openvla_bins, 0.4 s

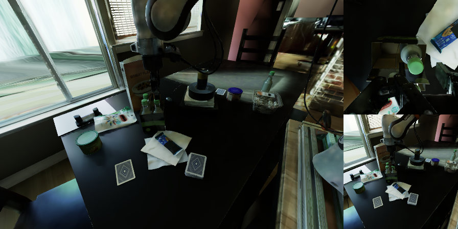R -61 -86 578, 7 81 59, 6 59 -81, 50. Camera 463, -4 -80 -59

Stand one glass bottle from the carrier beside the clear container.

129 137 135 127 128 128 143
